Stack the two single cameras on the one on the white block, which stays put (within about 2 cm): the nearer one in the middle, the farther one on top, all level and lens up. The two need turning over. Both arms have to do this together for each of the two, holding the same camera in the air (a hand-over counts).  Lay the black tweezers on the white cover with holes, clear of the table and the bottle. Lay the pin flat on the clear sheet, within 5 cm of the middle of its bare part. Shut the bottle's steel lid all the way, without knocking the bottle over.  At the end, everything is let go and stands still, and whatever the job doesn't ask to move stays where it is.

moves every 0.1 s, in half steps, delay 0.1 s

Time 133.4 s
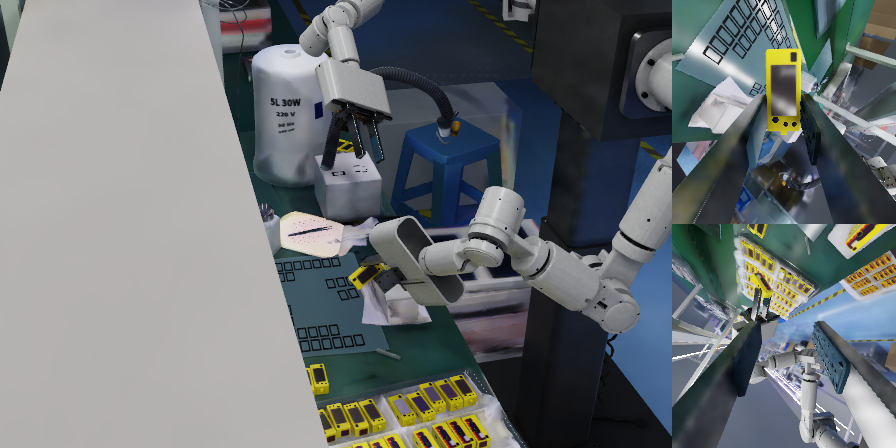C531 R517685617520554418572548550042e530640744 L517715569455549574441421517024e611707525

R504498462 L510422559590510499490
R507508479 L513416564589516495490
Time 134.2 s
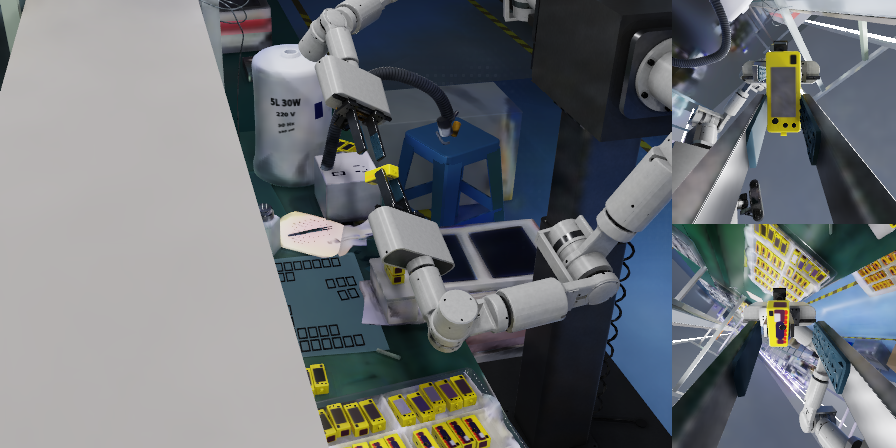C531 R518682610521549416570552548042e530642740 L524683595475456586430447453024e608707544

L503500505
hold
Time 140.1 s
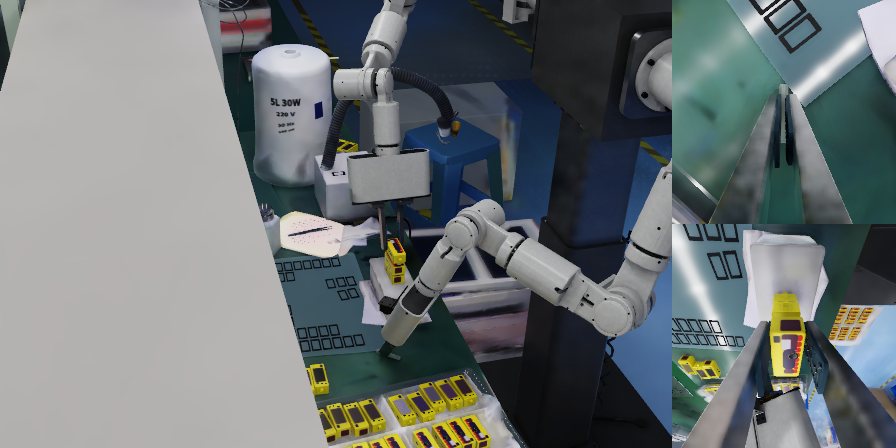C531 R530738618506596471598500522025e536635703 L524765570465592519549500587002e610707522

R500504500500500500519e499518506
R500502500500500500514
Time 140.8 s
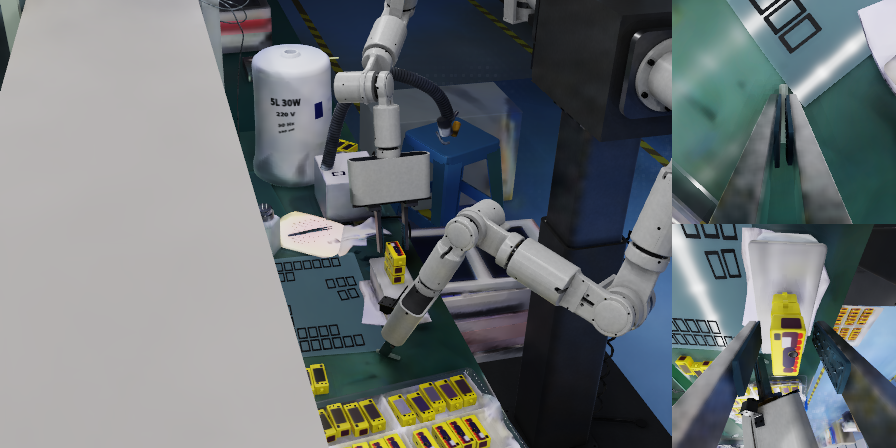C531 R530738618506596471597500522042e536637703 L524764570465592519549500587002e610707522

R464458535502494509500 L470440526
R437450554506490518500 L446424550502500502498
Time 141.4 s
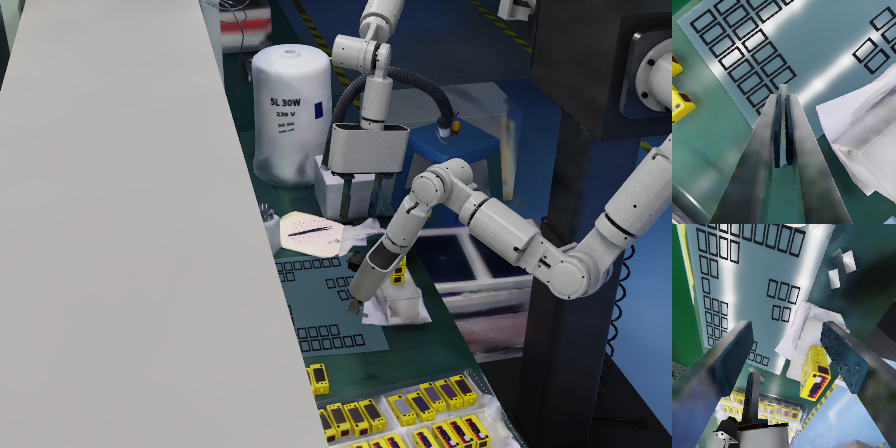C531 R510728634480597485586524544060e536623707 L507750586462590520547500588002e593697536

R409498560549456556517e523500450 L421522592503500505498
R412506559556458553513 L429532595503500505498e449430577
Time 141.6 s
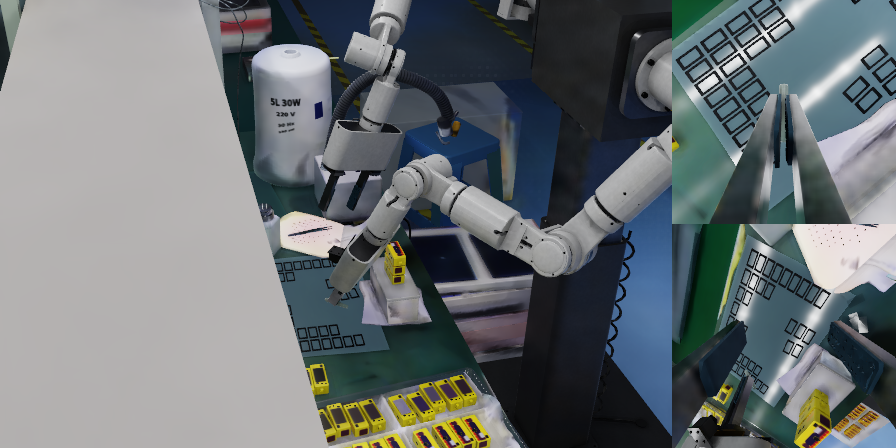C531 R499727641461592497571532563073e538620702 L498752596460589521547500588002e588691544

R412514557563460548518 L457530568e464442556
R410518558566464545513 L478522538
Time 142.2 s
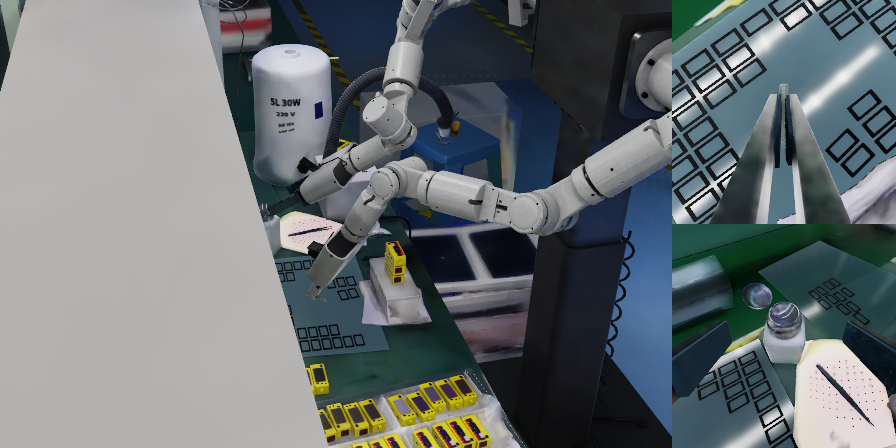C531 R471735659423558526533503594094e543645691 L490759608459589521547500588002e581682556

R479524514
R478522516
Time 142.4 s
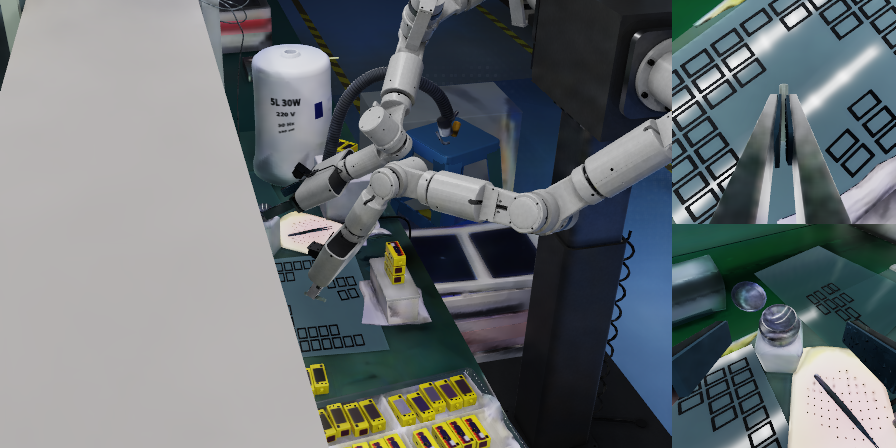C531 R468737661422556527533500595094e544650691 L490759608459589521547500588002e581682556

R488510510e494520517 Le495494493
R497502503e495512515 Le495494493
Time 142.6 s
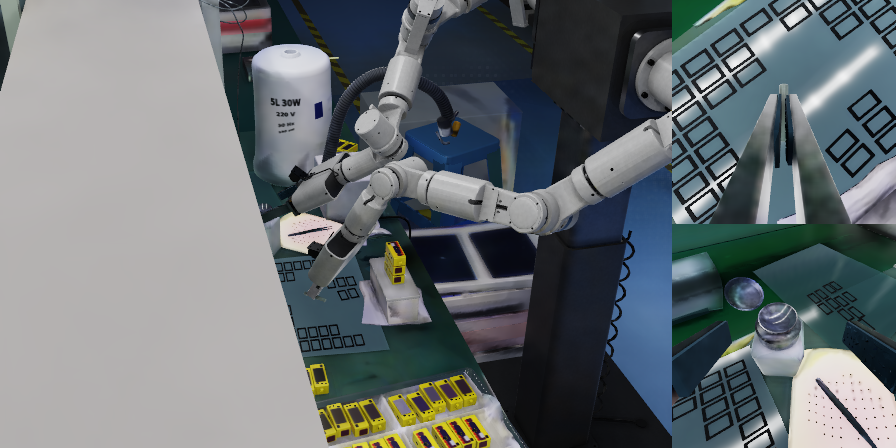C531 R466739662421556527532500595094e544652691 L490759609459589522547500588002e581681556

hold
hold
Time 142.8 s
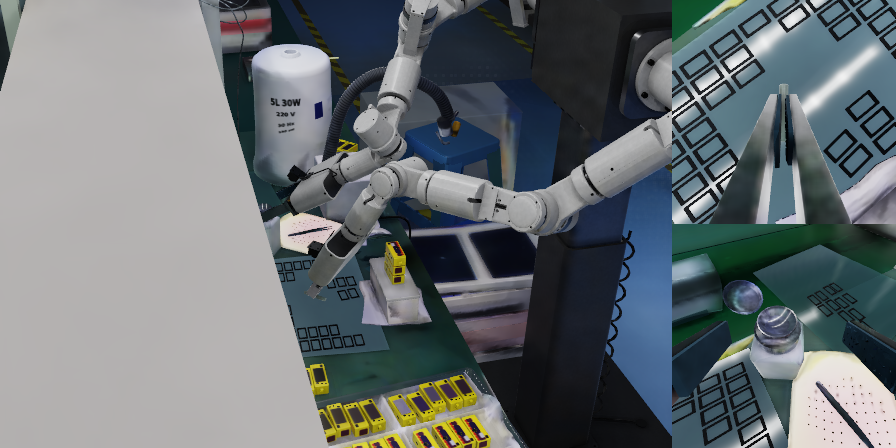C531 R466739662421556527532500595094e543653693 L490759609459588522547500588002e581681555

hold
hold
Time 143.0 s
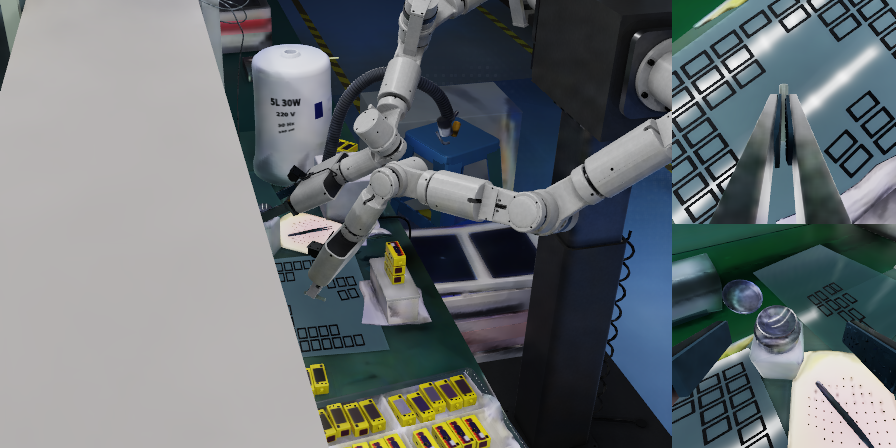C531 R466739662421556527532500595094e543653693 L490759609459588522547500588002e581681555

R491510504 L500514498
R479518510 L498528498
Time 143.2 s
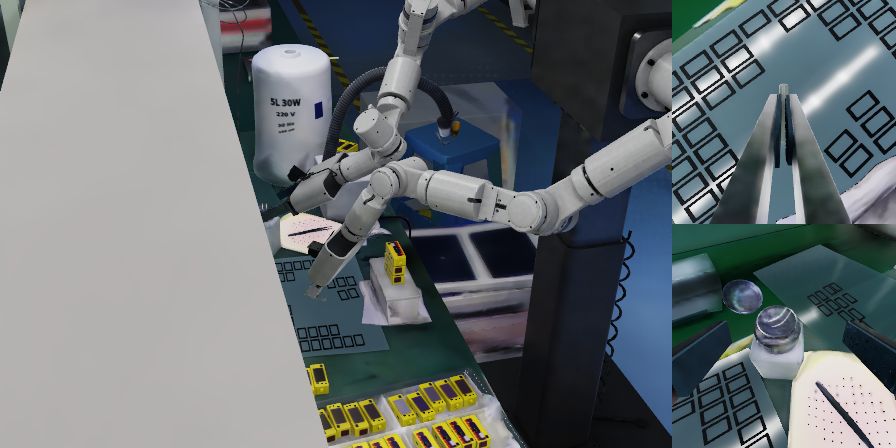C531 R465739662421556527532500595094e544654693 L489759609459588522547500588002e581681556

R471524512 L498526500
R466528515 L500520502
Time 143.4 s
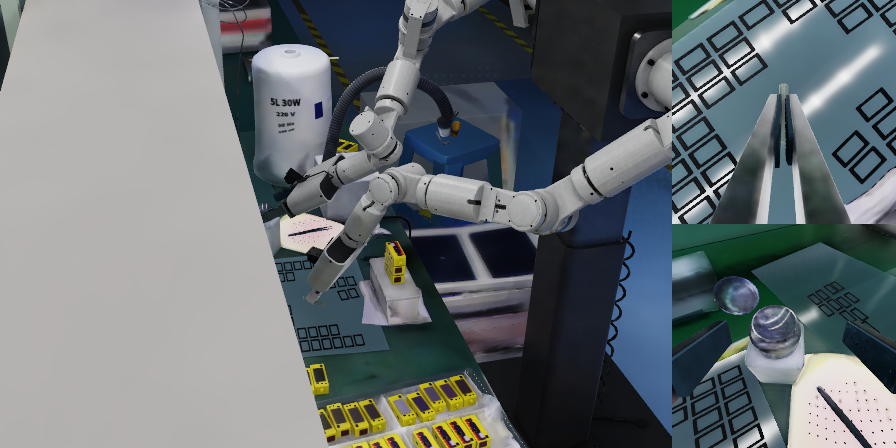C531 R463742663421556527532500595094e544656693 L489762608459588521547500588002e581681556

R480512508e499520512 L502512500500500500521
R495492503e492506517 L502506500500500500521
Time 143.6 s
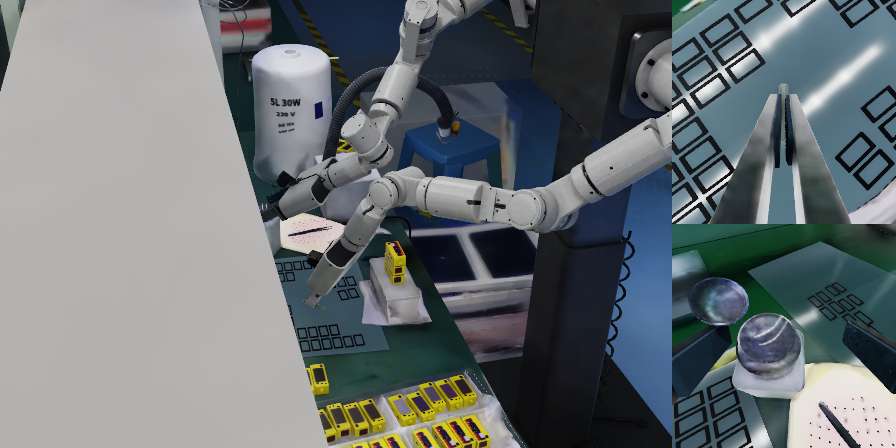C531 R459744665422556527533500595094e544658693 L489764608459589522547500588006e581681557

R499484504 L500502500500500500512
R500482500
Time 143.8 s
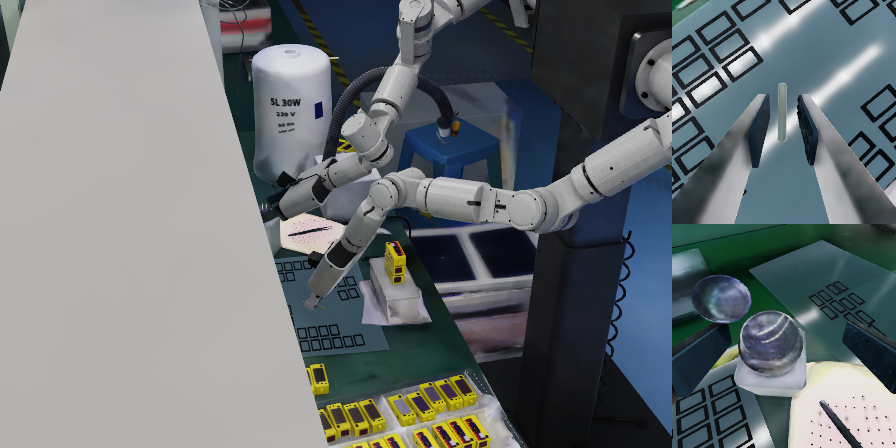C531 R460744665422556527532500595094e544659695 L489764608459588522547500588022e581681557

R500480500
R500482500
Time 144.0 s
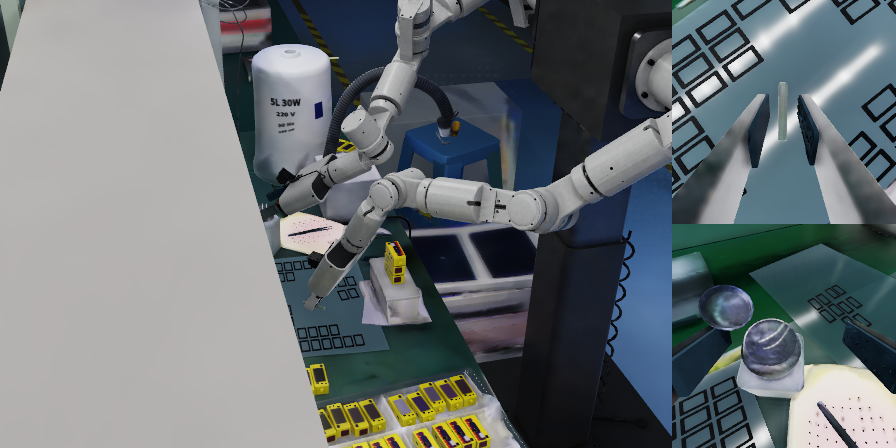C531 R460742665422556527532500595094e543657695 L489764608459588522547500588022e581681557

R502482502
R502482502e490498520
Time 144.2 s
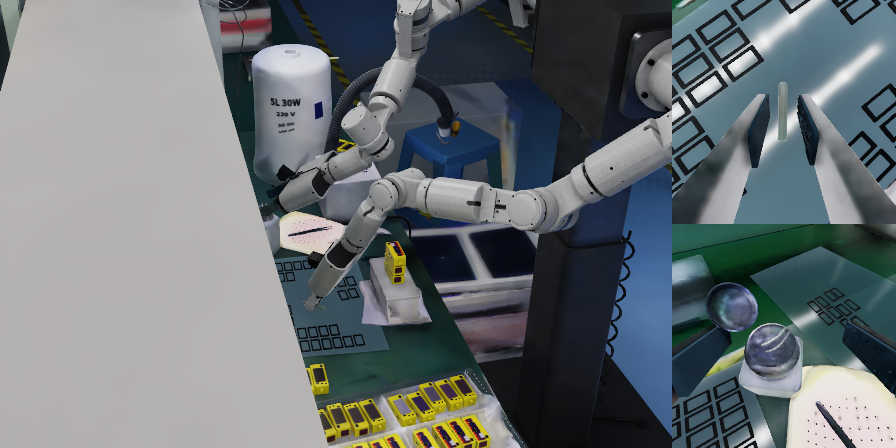C531 R460740665422556527532500595094e542656696 L489764608459588522547500588022e581681557

R500490500e493504515
hold
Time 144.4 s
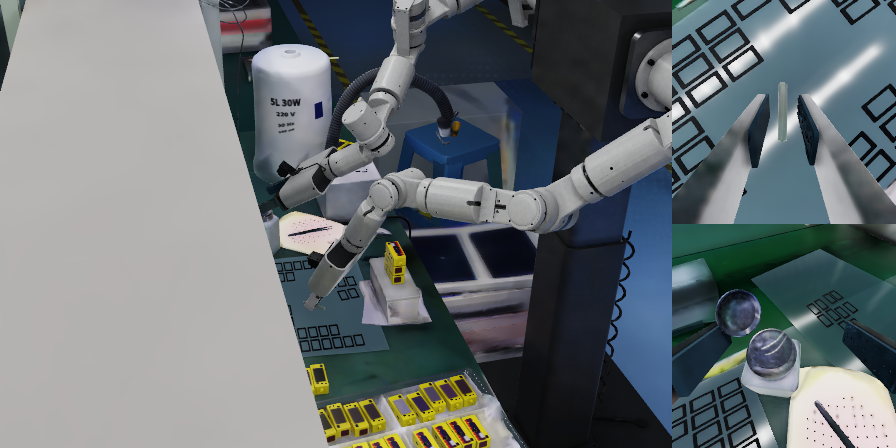C531 R460737665421556527532500595094e541656698 L489764608459588522547500588022e581681557

hold
hold
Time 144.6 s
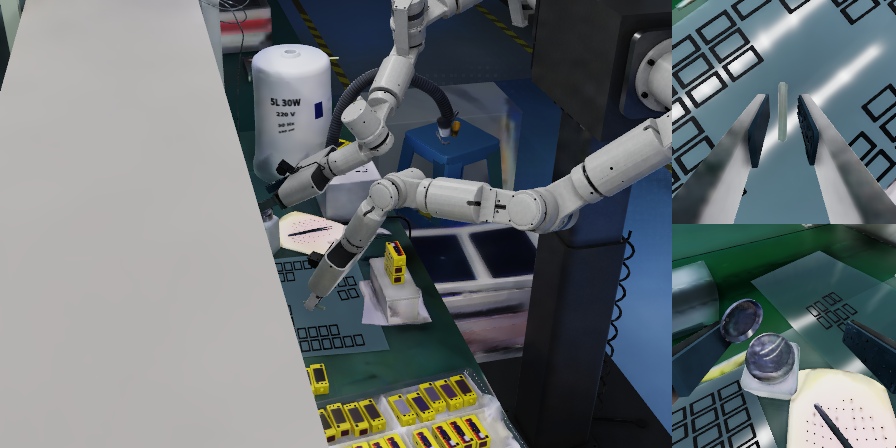C531 R460737665421556527532500595094e541656698 L489764608459588522547500588022e581681557

hold
hold
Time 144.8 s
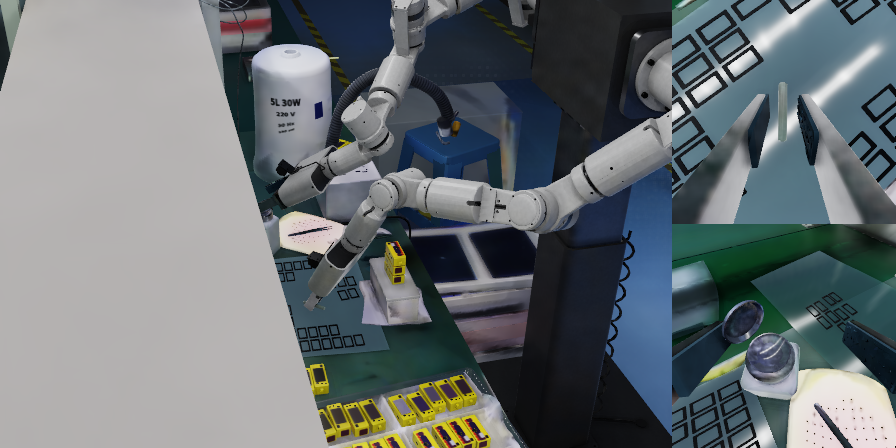C531 R460737665421556527532500595094e541656698 L489764608459588522547500588022e581681557

hold
R492498498496496489500 L503484497
R484496497492492480500 L504468493
R475490501491488474500 L518450463498498498504
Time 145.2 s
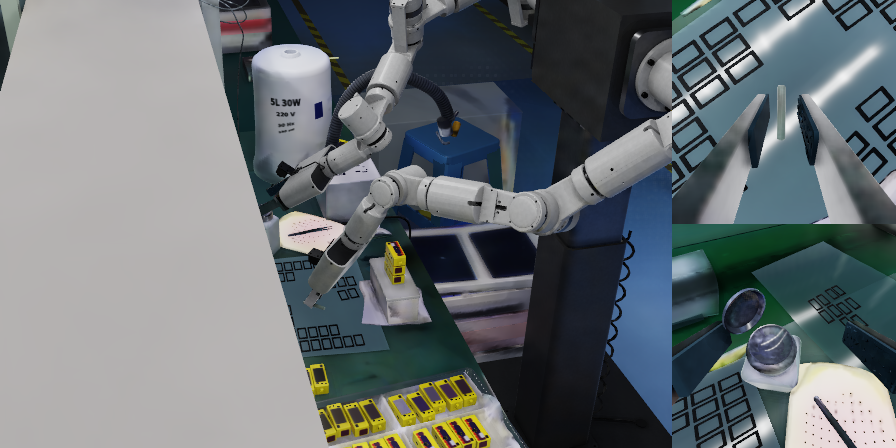C531 R459738665424561524530500595094e540654700 L489762608458588522547500588022e581682555

R470488506491484465500 L532432437499498496500
R473490511489480465500 L540434421497494487516
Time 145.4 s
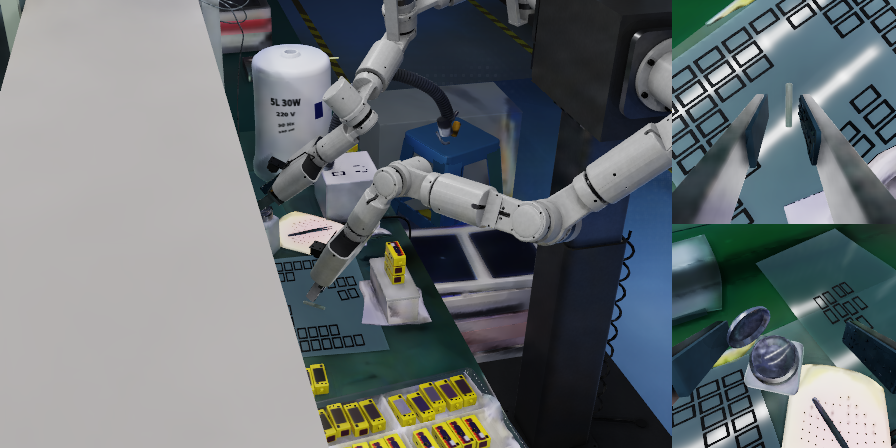C531 R457737664431570518524499597094e536650706 L492755604459589521546500589025e582683549

R475488519491478467500 L547444404492488480514
R485486523494484478500 L550446400489486477519
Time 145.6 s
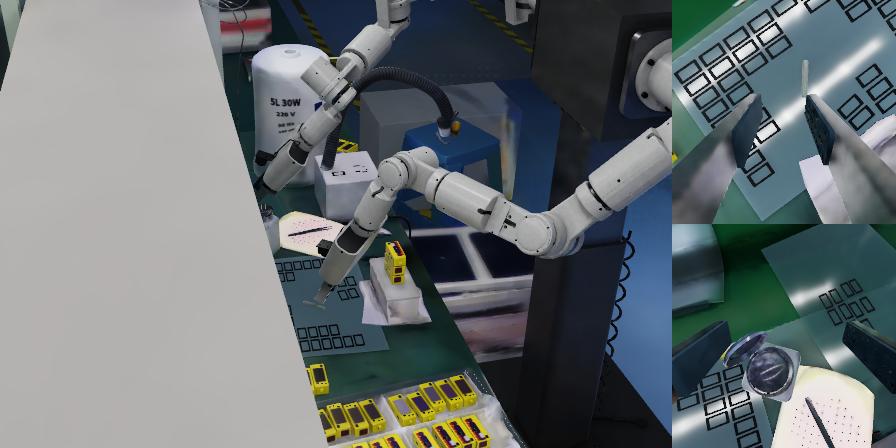C531 R454736666440579510515499599094e533647713 L497749595464592518544499590037e582684542

R493482521496490489500 L553454397489484473514
R508484520499494496500 L550462402490486478518
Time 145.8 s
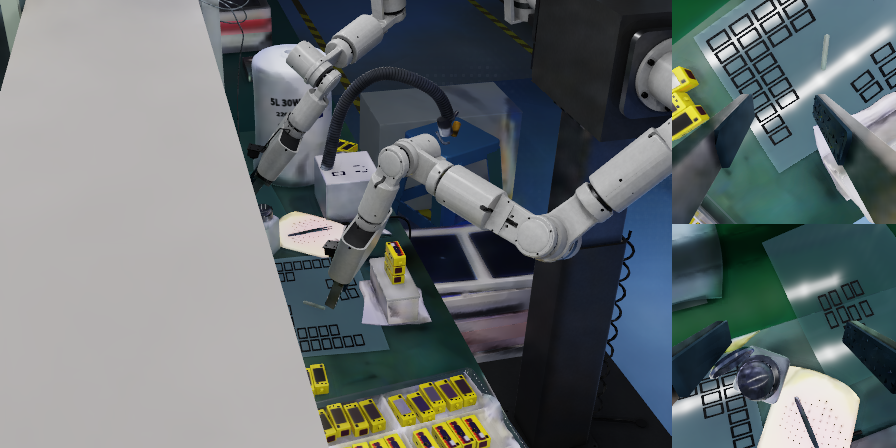C531 R452734669444583506510500599094e532645718 L503744584472595512538499592051e580681537

R519486518 L546466408490488481512
R523494517 L532474435494492489509
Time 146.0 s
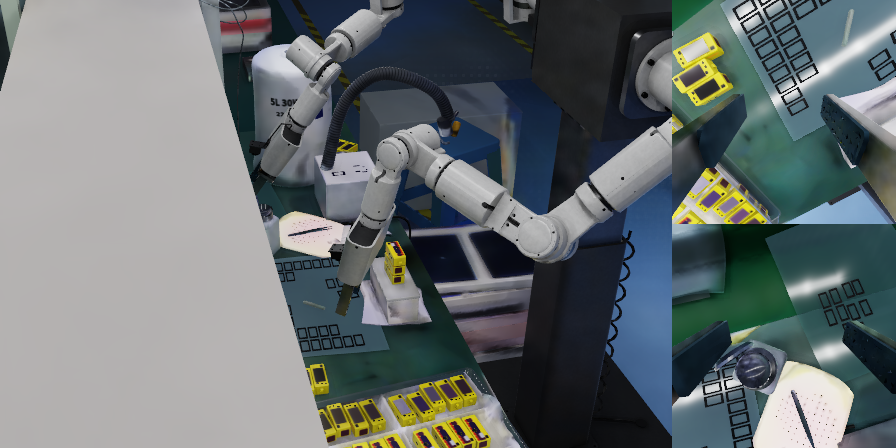C531 R454733670446584504508500600094e531643722 L508739573479598508534500594063e580679532

R525500518 L521482458497496493500
R523508517 L510494480
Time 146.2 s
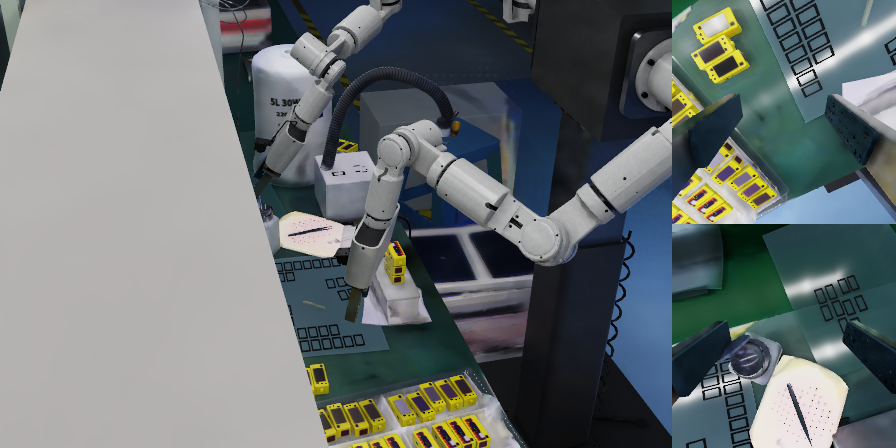C531 R457733671446584504508501600094e530642725 L511737567483598506531500595069e580678529

R523514517 L501500494
R514518511
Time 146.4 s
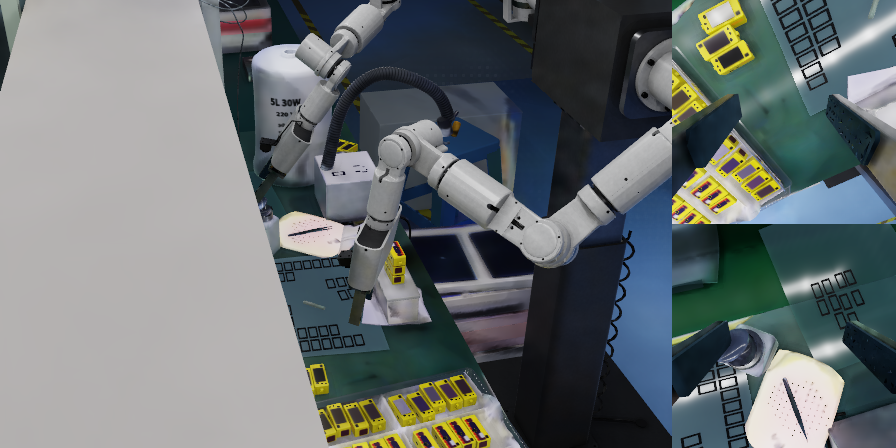C531 R460734673446584504508501600094e530642728 L512737565484599505531500595070e580678528

R507518506
R505516503
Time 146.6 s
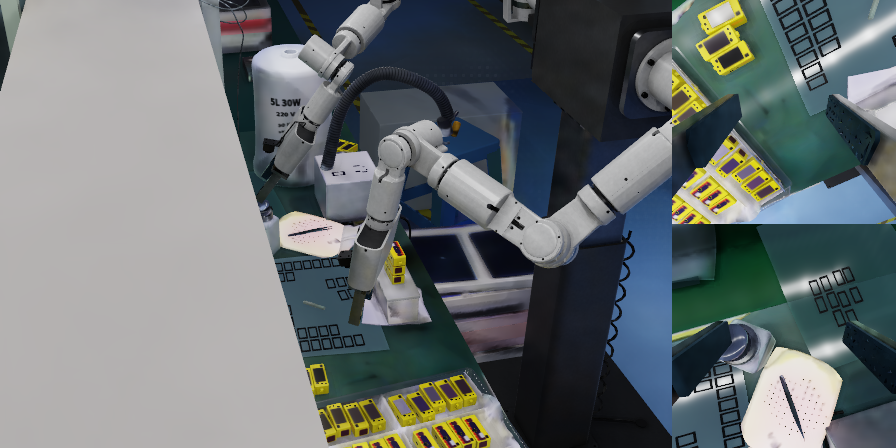C531 R461735674445584504508501600094e530642729 L512737565484599505531500595070e580678528

R503514503
R502508500
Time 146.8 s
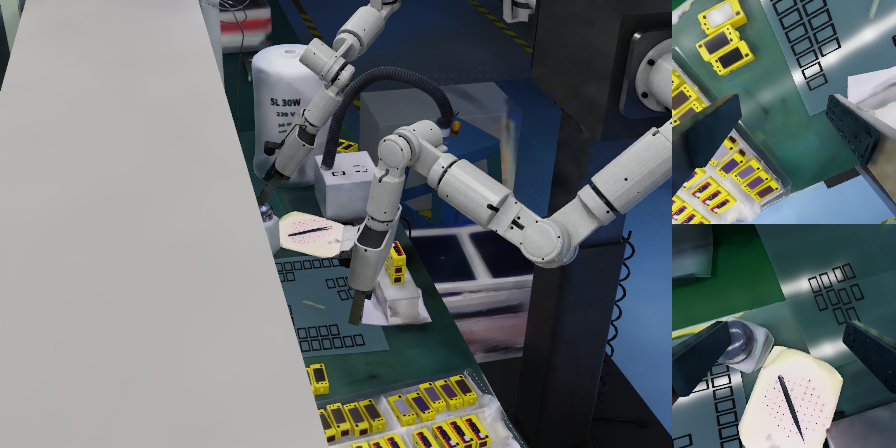C531 R461736674445584504508501600094e530643729 L512737565484599505531500595070e580678528

hold
hold
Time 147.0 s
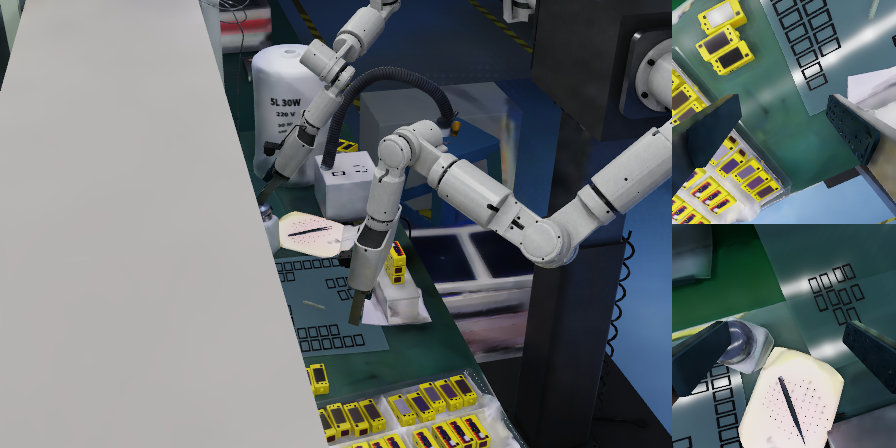C531 R461736674445583504508501600094e530643729 L512737565484599505531500595070e580678528

hold
R502484500
R504466501
R528438496
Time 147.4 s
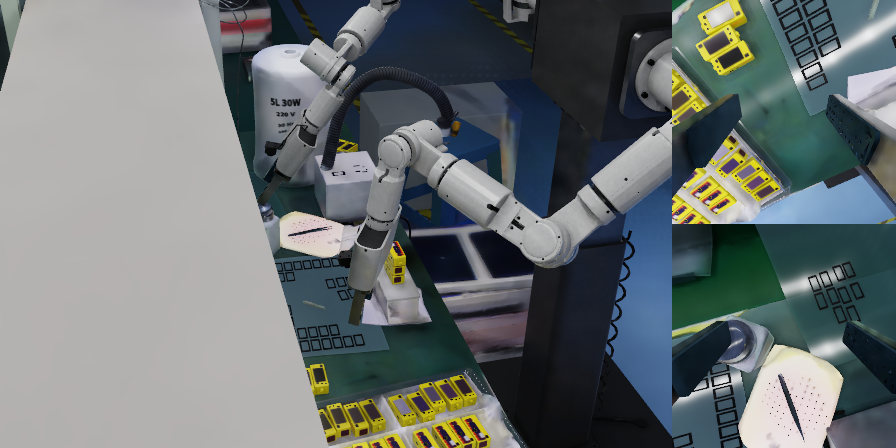C531 R462735674445584504508500600094e530642729 L512737565484599505531500595070e580678528

R549418492
R544440495
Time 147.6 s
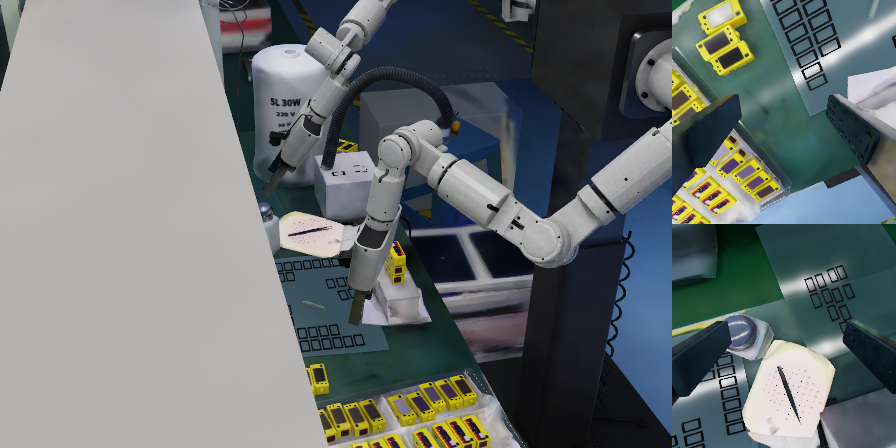C531 R466728674446584504508500600094e530637731 L512737565484599505531500595070e580678528

R536466495
R518488500
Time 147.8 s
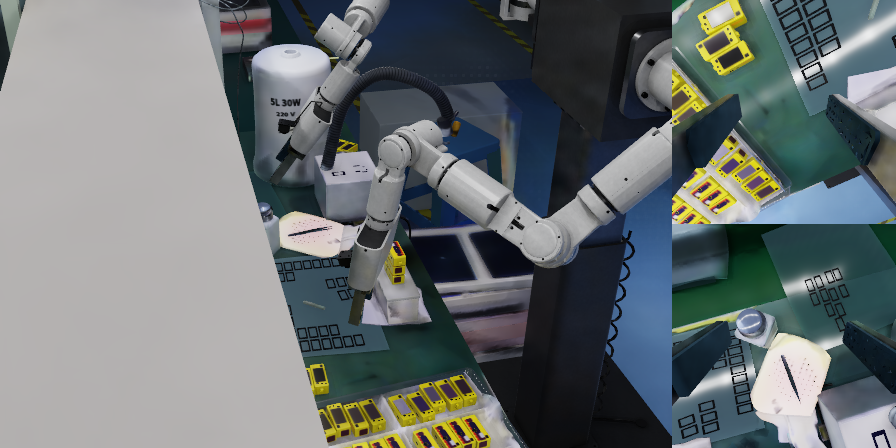C531 R470722673445584504508501600094e530633732 L512737565484599505531500595070e580678528

R504496501
hold
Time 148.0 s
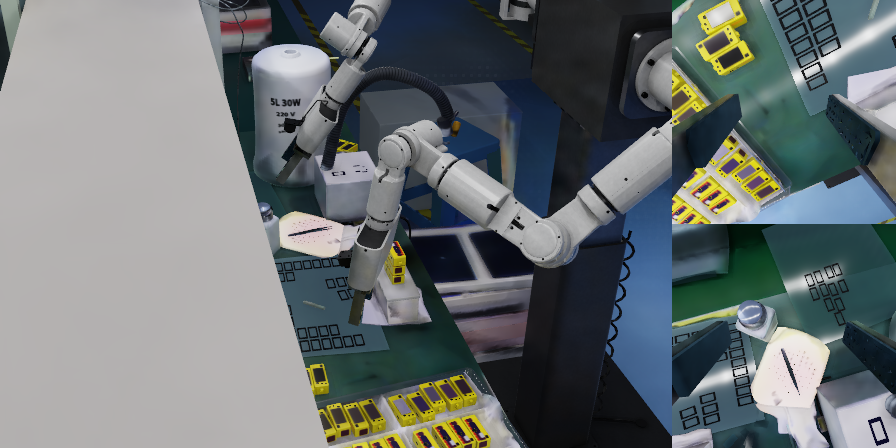C531 R472722673446584504508500600094e530632732 L512737565484599505531500595070e580678528

hold
hold
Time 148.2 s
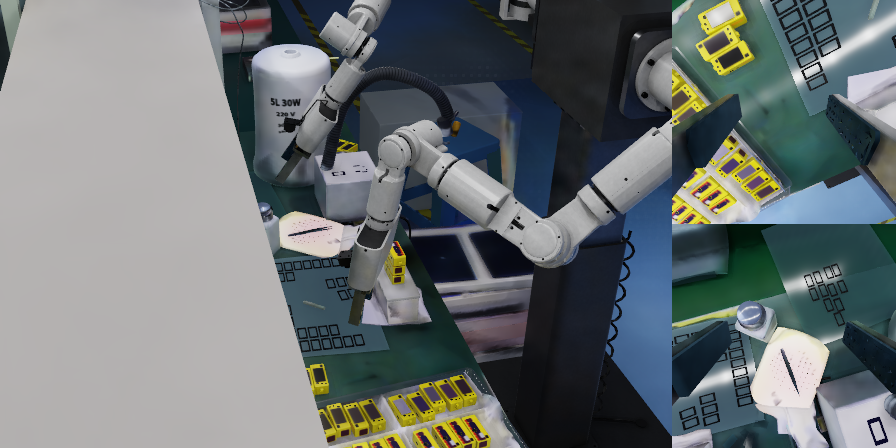C531 R472722673446584504508500600094e530632732 L512737565484599505531500595070e580678528

hold
hold
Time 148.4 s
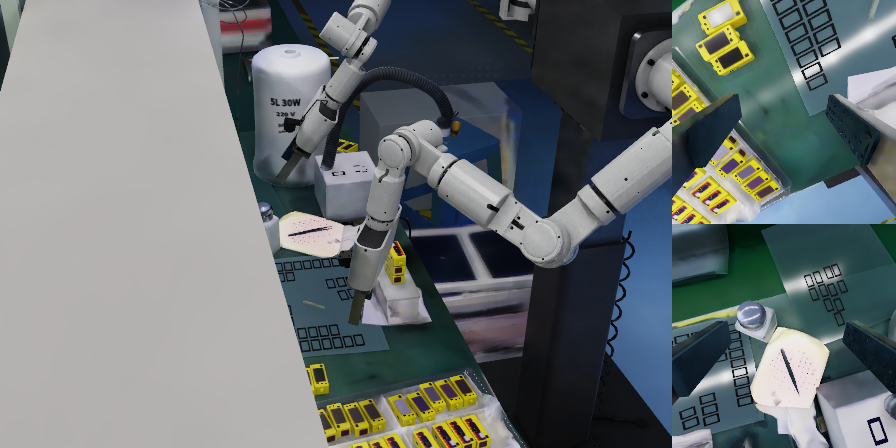C531 R472722673446584504508500600094e530632732 L512737565484599505531500595070e580678528

hold
hold
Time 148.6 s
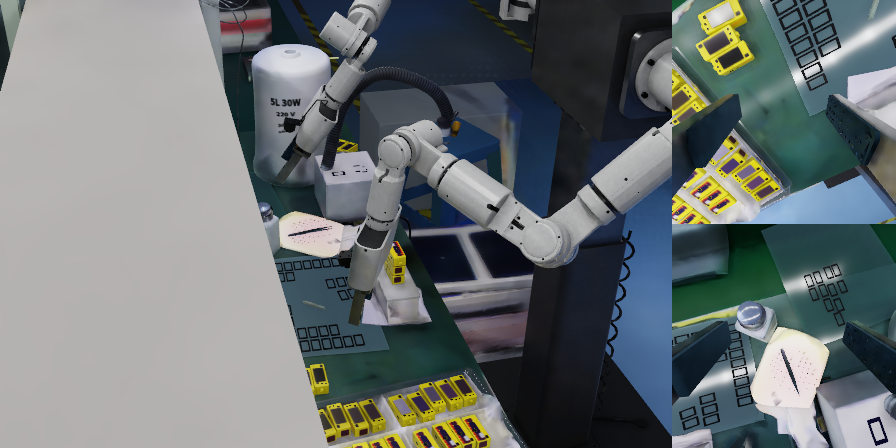C531 R472722673446584504508500600094e530632732 L512737565484599505531500595070e580678528

hold
hold
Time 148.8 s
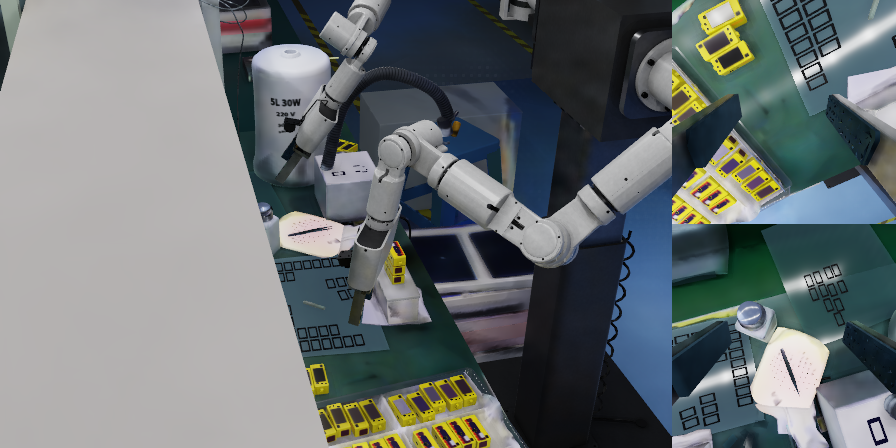C531 R472722673446584504508500600094e530632732 L512737565484599505531500595070e580678528

hold
hold
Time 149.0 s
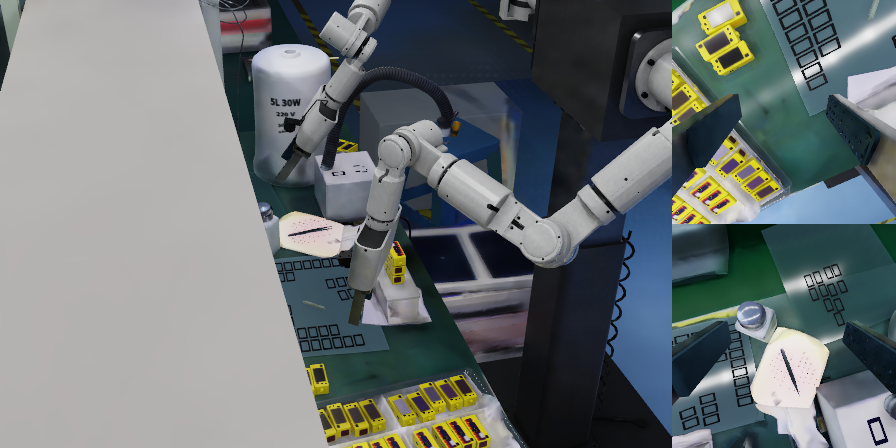C531 R472722673446584504508500600094e530632732 L512737565484599505531500595070e580678528

hold
hold
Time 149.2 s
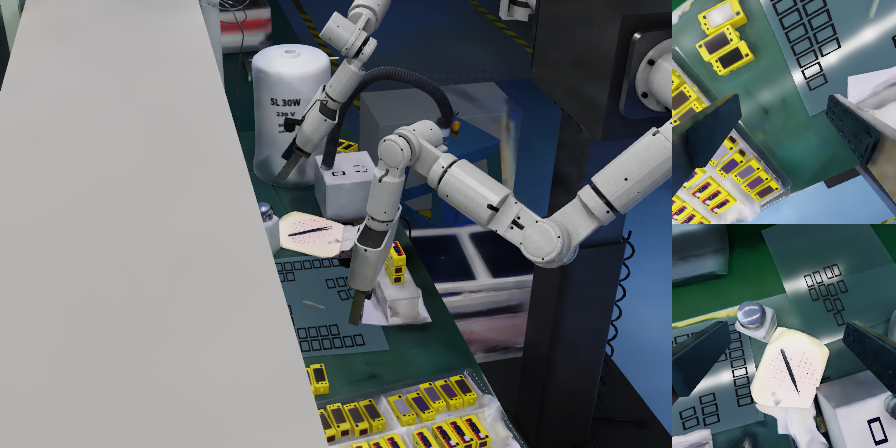C531 R472722673446584504508500600094e530632732 L512737565484599505531500595070e580678528

done
